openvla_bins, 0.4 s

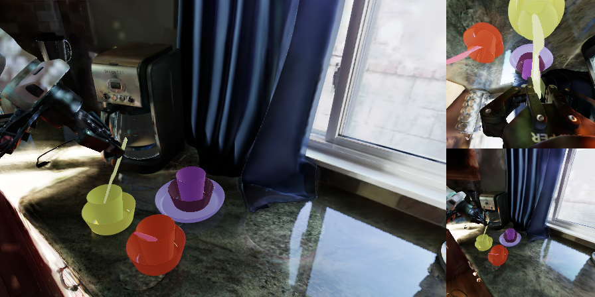R -231 2 599, 60 60 53, -33 -42 84, 20. Camera 481, 1 -88 -47

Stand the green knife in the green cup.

124 145 136 128 128 128 0
